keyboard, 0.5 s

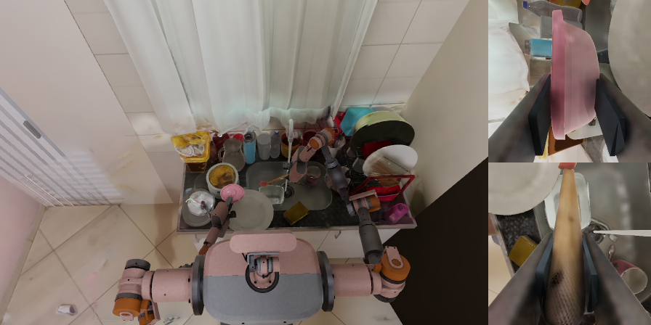R 182 1183 698, -25 97 7, 21 -1 98, 16. L -100 1243 596, 31 30 90, 4 94 -33, 27. Camera 1504, -2 84 55, 100 3 0

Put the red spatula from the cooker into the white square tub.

R> d45 f39 s2 k1 q6 l7 x6 L> d82 r8 w21 k1 e24 l7 x6
